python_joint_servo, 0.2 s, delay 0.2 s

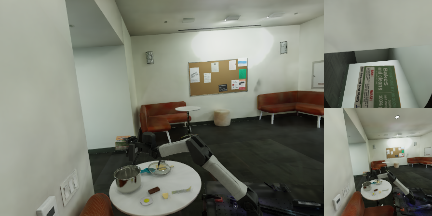R joints -21 139 120 26 -18 -85, 672 -251 300, 99 -6 11, -11 -5 99, 48. Camera 209 696 647, 21 -97 -14, -98 -20 -9
arm.servo_j([-0.373, 2.428, 2.093, 0.448, -0.312, -1.479])
arm.gripper.move(0.048)

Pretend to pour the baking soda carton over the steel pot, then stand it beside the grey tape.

arm.servo_j([-0.373, 2.443, 2.093, 0.436, -0.321, -1.468])
arm.gripper.move(0.030)
